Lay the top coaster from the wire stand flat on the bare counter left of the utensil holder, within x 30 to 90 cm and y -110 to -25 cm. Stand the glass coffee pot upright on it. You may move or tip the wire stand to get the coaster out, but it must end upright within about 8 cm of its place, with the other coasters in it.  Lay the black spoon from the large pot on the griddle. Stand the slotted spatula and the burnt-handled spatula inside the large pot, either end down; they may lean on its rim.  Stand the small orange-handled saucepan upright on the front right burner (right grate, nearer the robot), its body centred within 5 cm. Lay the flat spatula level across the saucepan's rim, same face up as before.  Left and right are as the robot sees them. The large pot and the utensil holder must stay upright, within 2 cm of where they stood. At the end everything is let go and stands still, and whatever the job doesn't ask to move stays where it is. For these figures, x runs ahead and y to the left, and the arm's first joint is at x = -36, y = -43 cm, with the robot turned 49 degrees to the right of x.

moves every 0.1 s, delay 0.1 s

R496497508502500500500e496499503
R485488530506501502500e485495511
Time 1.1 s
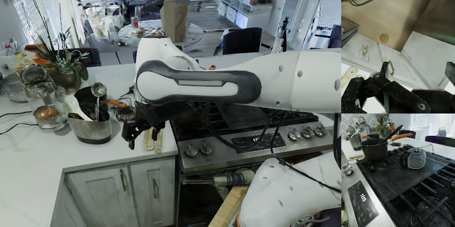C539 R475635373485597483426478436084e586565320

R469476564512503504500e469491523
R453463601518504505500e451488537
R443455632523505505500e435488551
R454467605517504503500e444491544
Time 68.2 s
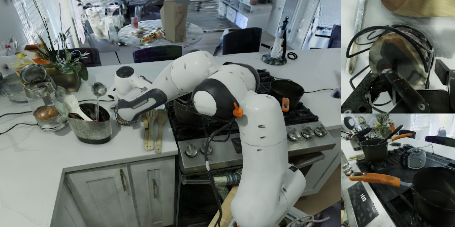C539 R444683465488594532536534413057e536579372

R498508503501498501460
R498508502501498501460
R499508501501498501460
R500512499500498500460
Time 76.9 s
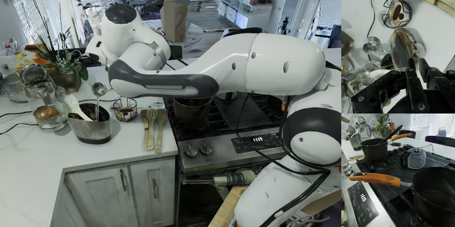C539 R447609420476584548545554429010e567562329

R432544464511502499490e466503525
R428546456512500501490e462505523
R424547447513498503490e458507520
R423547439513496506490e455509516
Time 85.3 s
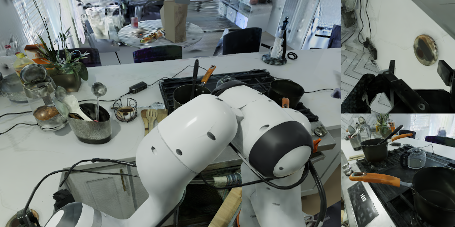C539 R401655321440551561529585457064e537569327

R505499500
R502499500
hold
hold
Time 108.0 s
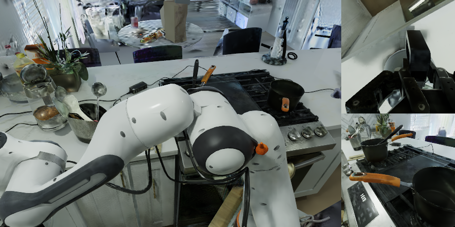C539 R390666328480598504468498405027e520578335

R495505506
R495504506
R495504504
R495503502
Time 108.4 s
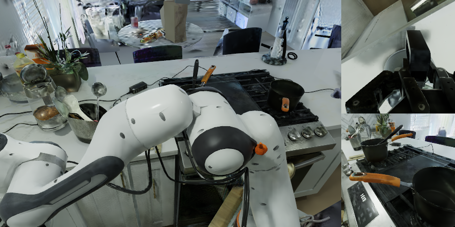C539 R390667329480598506467499406027e520578335

R495501500
R496499499
R497498499
R498498499
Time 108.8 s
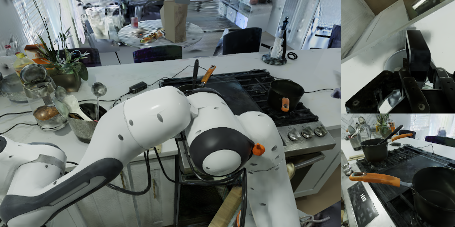C539 R389668330480598507466500406027e519579335

hold
hold
hold
R502501500
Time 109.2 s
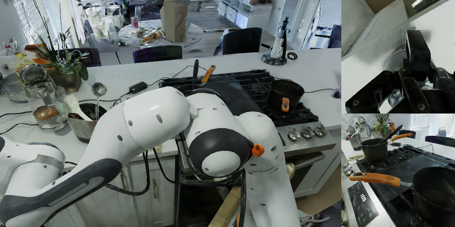C539 R388668329480598507467500406027e519579335

R502500500
R502500500
R502500500
R502500500
R502500500
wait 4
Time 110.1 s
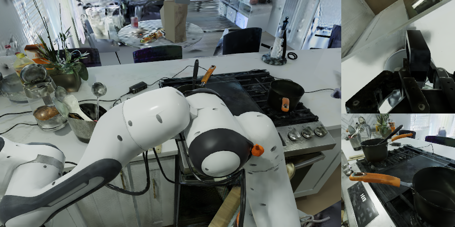C539 R389668330480598507466500406027e519579335

R501499499499500500528
R501499499499500500528
R501499499499500500528
R502502499499500499520
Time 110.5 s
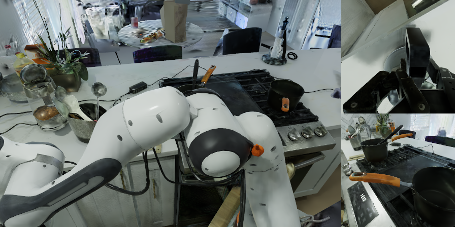C539 R388667330480598507466500406039e519579335

R504504499499500499511
R504505499
R503504499
R503504499
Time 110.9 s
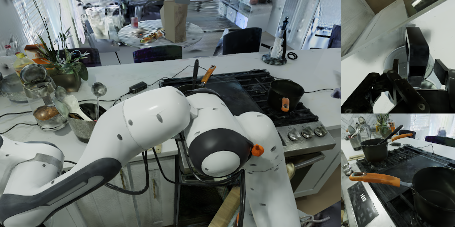C539 R388667330480598507466500406055e519579335

R503504499
R502503500
hold
hold
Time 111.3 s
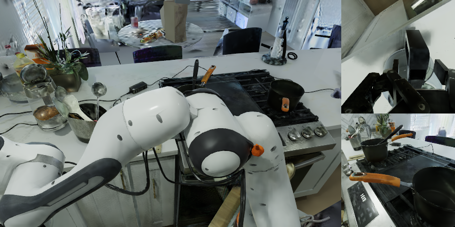C539 R389668329481598507466500406055e519579335

hold
R503485499
R507472498
R510461496
R514456495
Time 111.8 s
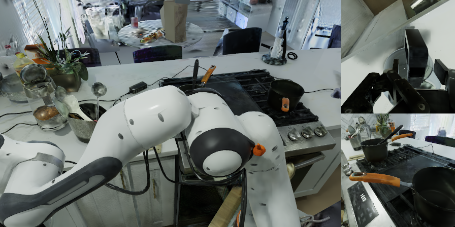C539 R389665329480598507466499406055e520578335

R512466496
R508480497
R505492498
R503499498
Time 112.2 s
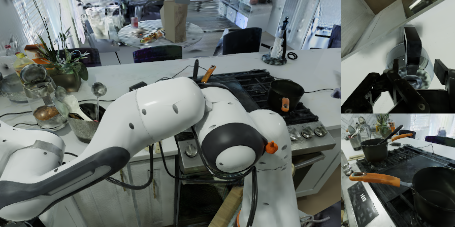C539 R392656329479598507465499406055e524575334

R502501498
R502501498
R501500499
hold
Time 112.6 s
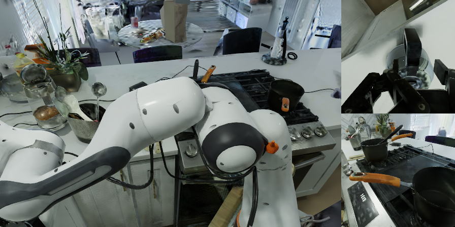C539 R392655328480598507466499406055e524575334

hold
hold
hold
R499498512501502500500e500500502
R501494545504508502500e504498508
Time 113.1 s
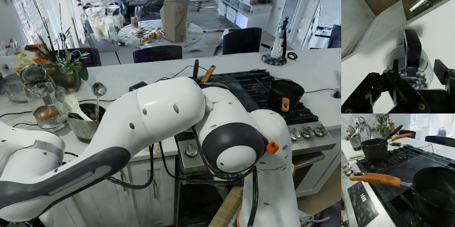C539 R393656328480598507466500406055e525575335

R507489595507517505500e512494516
R521481652512527508500e522489524
R520483627511523507500e521490519
R540479653514529509500e530486521
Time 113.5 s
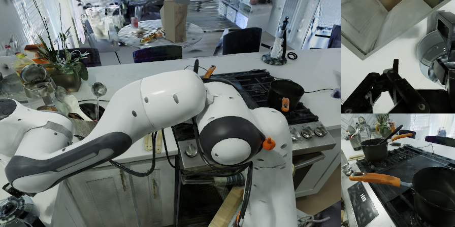C539 R394653355480597515453504412055e526574339

R532486598510521508500e524489511
R557480635514529510500e534485513
R545485596511521508500e527488507
R580478638515530510500e538485510
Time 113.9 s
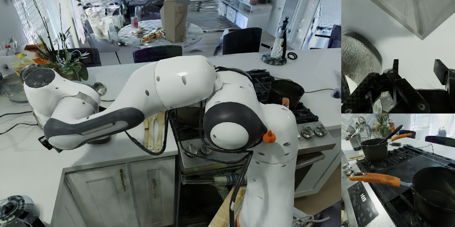C539 R404648395480593530432509427055e532571346

R562483597511522508500e531488505
R602476630515530510500e542486505
R576482589512521508500e532489500
R617477613515529509500e542487498
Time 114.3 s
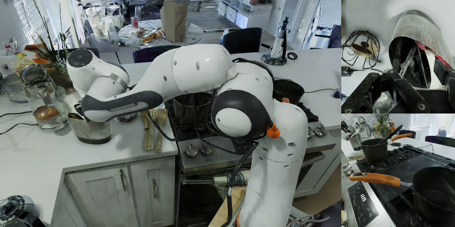C539 R421643429484589543417511446055e539569350

R585484574511520507500e531490495
R624479590514527508500e540489492
R589485558511519507500e530491491
R625482568514524508500e537490487
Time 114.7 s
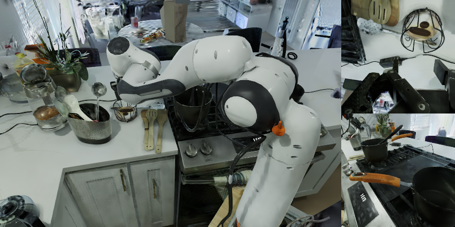C539 R456637465494582557404511474055e550566351

R649481564515527508500e540490482
R618485545512521507500e532492483
R624487535512520507500e532493479
R613489520511519507500e528494477
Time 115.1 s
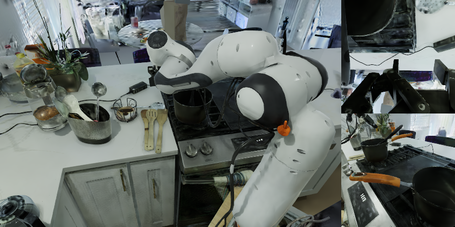C539 R492632486505575566400509498055e558564350

R604491513511517507500e525495477
R578494505508512506500e519496480
R541496498506506505500e512498485
R510498495504502504500
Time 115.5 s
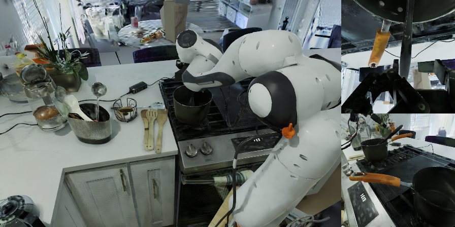C539 R528629495516570569402504519055e565563345

R494499495504499503500
R491500497503499502500
R492500497503498502500
R494500498503499502500
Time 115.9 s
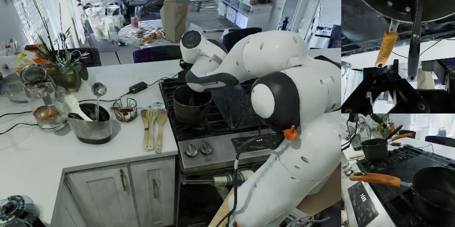C539 R530629494516570570402502521055e567562344

R495500498503499501500
R497499498
R498499498
hold
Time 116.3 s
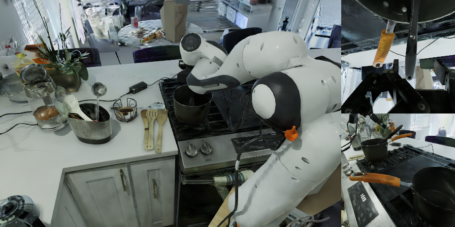C539 R529629494515568572402500520055e567562343

hold
hold
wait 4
R503508508500500500495
R504516514500499500495
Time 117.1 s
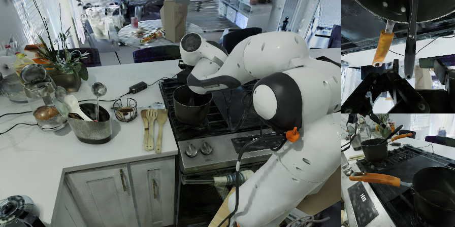C539 R529628493514568572402500520055e567562343

R505524521500498500495
R505528526
R505524524
R504519524
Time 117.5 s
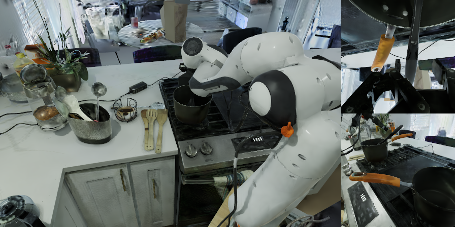C539 R529633496514568572402500518049e566563346

R504513524
R503507522
R503506522
R503506521
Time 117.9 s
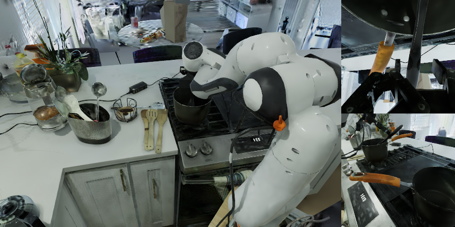C539 R530639499513569571402500518049e564564350

R503506520
R503507520
R503507520
R504507520
